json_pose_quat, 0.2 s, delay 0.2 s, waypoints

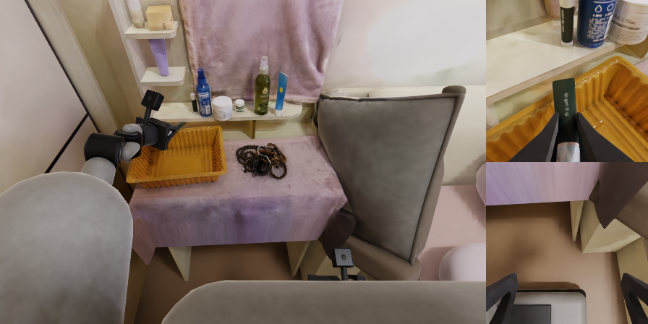R 284 -162 -111, 67 -1 -74, -1 -100 0, 89. L 625 269 112, 79 -39 -47, -44 -90 0, 15. Base. Camera 65 62 554, 70 0 -72, 0 -100 0
{"right": {"position": [0.284, -0.162, -0.111], "rotation": [0.001, 0.932, -0.006, 0.361], "gripper": 0.089}, "left": {"position": [0.625, 0.269, 0.112], "rotation": [0.117, 0.834, -0.196, 0.503], "gripper": 0.015}, "base": [0.000, 0.000, 0.000]}

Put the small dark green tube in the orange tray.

{"left": {"position": [0.612, 0.230, 0.062], "rotation": [0.191, 0.829, -0.254, 0.461], "gripper": 0.000}}
